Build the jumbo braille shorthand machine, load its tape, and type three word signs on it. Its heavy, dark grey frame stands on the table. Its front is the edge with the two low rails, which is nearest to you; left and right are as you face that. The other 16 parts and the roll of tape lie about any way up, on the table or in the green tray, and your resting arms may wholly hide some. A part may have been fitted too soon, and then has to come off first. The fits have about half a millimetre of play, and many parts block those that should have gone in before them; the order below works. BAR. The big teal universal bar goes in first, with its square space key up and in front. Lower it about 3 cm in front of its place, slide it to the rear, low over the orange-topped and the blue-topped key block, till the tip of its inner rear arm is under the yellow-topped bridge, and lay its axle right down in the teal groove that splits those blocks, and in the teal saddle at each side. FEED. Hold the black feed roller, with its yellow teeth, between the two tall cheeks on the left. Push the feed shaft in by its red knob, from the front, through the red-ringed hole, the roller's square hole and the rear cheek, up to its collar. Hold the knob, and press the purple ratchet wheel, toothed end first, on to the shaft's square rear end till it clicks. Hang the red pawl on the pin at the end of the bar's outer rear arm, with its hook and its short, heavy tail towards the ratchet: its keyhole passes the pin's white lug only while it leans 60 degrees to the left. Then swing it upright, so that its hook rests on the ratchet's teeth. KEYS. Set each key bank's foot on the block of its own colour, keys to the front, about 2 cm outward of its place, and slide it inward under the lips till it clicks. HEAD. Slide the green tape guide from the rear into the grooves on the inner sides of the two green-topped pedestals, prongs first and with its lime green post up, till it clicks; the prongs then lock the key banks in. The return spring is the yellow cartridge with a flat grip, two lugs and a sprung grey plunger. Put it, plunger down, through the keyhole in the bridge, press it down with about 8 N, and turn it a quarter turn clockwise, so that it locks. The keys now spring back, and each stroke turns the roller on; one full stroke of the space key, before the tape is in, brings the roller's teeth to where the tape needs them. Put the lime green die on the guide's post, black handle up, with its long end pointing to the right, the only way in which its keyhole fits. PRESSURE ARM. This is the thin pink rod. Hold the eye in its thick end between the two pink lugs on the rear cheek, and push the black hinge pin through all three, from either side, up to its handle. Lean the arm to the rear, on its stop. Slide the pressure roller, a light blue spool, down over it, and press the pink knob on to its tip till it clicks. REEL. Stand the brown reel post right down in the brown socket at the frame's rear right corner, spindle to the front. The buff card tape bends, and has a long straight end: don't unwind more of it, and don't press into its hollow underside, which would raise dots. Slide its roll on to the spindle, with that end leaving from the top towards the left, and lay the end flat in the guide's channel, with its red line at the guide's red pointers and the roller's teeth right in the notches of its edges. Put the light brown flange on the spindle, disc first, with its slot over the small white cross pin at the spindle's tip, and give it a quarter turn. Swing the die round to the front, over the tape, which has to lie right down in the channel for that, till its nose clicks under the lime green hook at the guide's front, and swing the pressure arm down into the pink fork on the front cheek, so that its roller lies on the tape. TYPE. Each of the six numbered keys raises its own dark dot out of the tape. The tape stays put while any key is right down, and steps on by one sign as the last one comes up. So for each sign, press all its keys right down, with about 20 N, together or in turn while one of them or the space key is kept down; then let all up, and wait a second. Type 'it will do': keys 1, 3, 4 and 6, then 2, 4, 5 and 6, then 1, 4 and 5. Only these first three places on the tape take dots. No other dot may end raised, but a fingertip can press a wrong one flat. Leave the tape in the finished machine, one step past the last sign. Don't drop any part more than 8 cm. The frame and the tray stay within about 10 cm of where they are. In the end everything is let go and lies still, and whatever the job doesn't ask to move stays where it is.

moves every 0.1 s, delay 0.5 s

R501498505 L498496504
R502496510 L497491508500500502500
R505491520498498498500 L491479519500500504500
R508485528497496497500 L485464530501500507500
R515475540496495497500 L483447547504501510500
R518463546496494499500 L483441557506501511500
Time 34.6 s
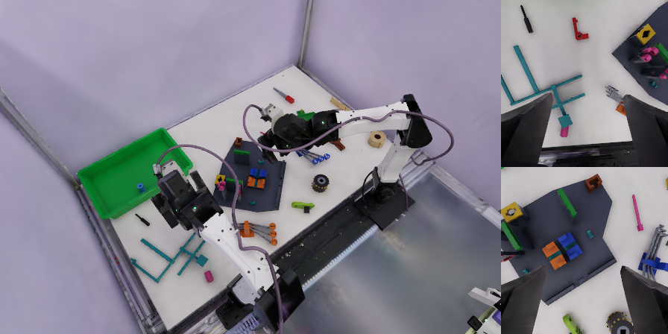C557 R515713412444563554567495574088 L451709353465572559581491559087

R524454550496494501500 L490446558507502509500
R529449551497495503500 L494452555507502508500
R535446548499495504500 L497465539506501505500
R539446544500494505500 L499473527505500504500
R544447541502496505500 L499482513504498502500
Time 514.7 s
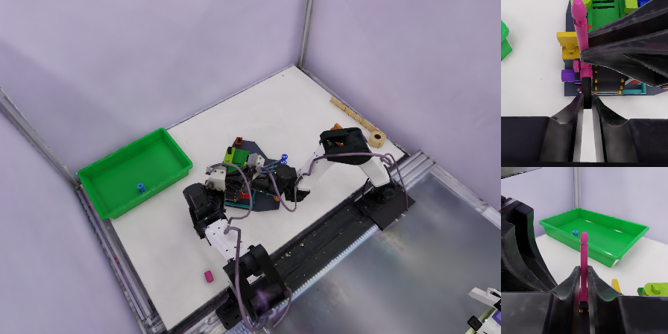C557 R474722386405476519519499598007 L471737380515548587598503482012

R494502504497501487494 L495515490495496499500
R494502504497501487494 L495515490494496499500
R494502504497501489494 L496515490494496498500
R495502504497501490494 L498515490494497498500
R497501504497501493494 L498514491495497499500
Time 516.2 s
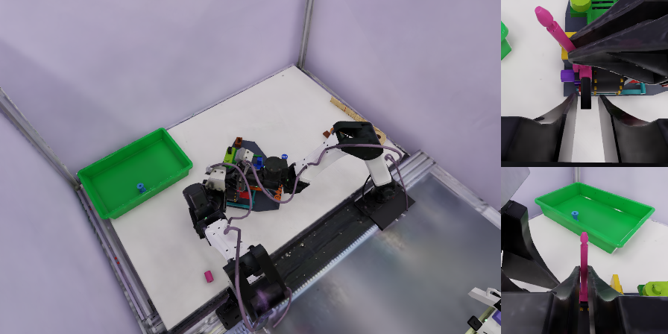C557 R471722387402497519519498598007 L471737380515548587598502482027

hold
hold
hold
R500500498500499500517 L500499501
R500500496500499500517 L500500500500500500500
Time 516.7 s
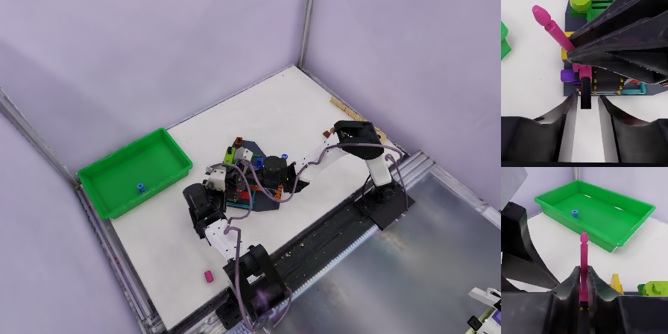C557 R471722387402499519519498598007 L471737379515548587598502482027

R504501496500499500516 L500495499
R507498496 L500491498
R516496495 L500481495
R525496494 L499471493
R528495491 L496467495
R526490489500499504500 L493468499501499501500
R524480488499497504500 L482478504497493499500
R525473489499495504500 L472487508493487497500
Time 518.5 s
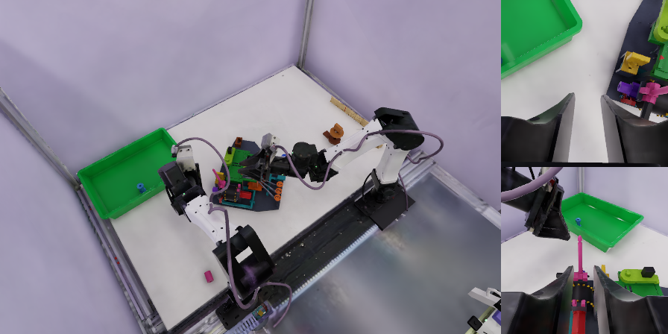C557 R490705386401496515515499599023 L444727385485560579598498519034

R501507495 L453523501497480500500
R500503496 L463522500498484501500
R499501497 L470517501500487502500
R498500498 L471512504501489503500
R498501498 L473507506502490504500
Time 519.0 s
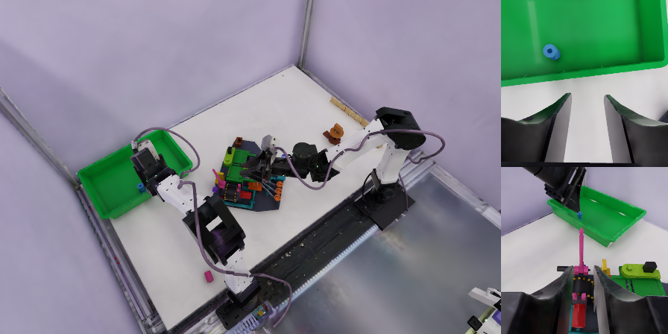C557 R491708385401499513513498599023 L415734389460569561583500555042

R499503498 L475504507503492504500
R499503499 L477500508503493504500
R500502499 L478499508503494504500
L479497509503495504500
L481497509503495504500
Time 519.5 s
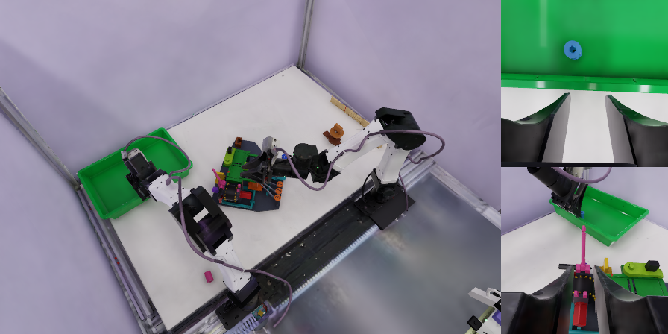C557 R491708384401498512512499599023 L407746387455574550575501566044

L483497507503495504500
L485498505502496503500
L486498504502496503500
L487499504502496503500
L487499504501496503500
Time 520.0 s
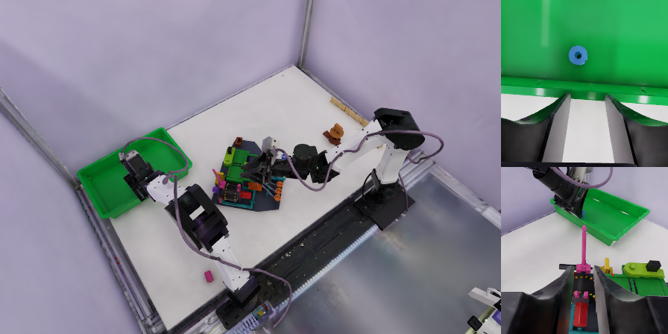C557 R491709384401498512512499599023 L404748389453573549573501568044

L488499503501496502500
L492499501500497501500
L496499499
hold
hold
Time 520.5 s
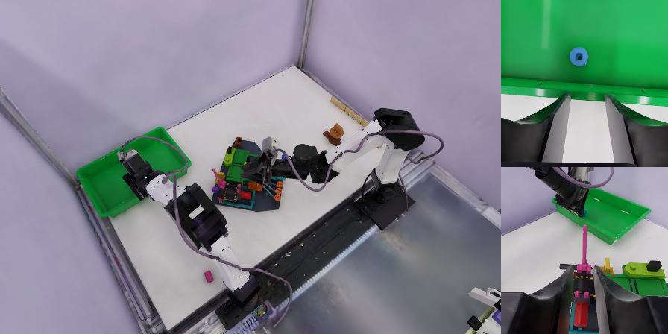C557 R491709384401498511511499599023 L402748390451572550572501569044

hold
hold
hold
L501495500
L500491501
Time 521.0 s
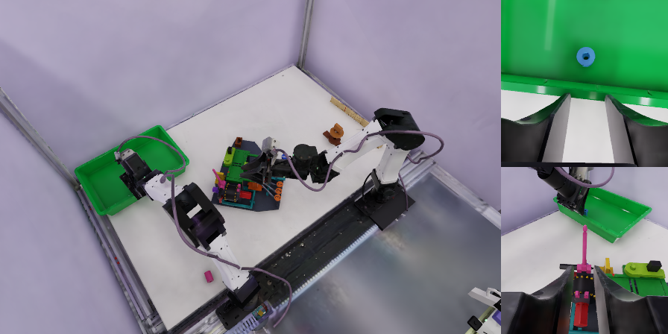C557 R491709384401498511511499599023 L399748390449571548570502571044

L495493505500502500510
L491497509500503499510
L491505509499503499509
L495512506498503498500
L502513502498503497500
L505508501498503498500
L505501502499503499500
L504499502500503499500
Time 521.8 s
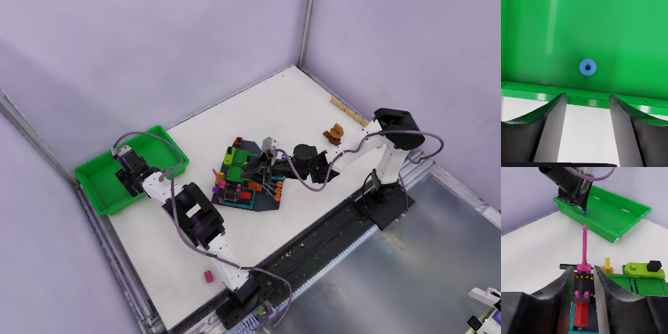C557 R491709384401498511511499599023 L397745392447569549570502572053

L504499502500503499500
L505500502499503499500
L505501501499503499500
L504500501499503499500
L503500501
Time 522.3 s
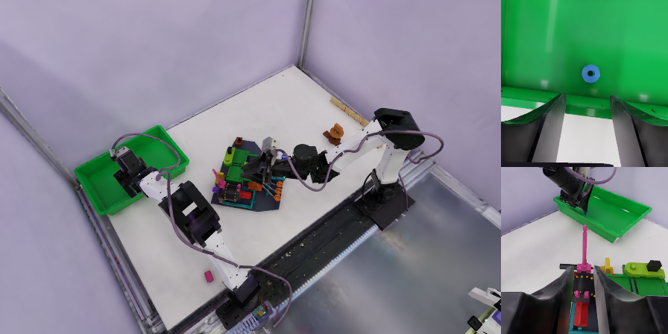C557 R491709384401499511511499599023 L394748393448570548569502572055

L502500501
hold
hold
hold
L498504505
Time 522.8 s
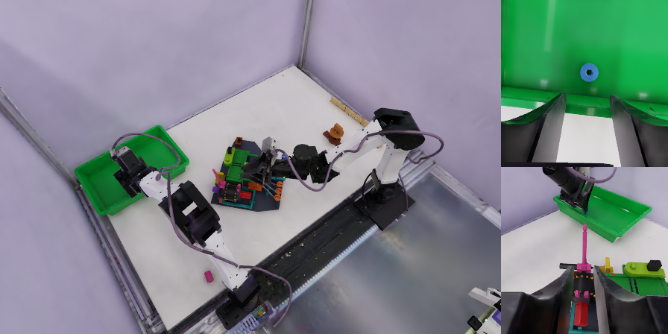C557 R491709384401499511511499599023 L395748393449571548570502571055

L497508509
L493513513
L491518514
L490519513
L490516512
L491511511
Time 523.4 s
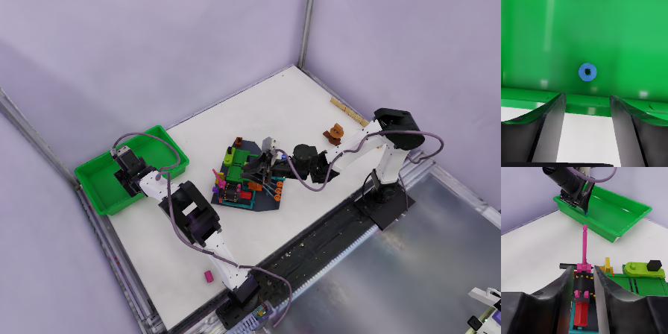C557 R491709384401499511511499599023 L395748393450571549571502570055

L493508509
L495505507
L497503505
L498501504
L499501503
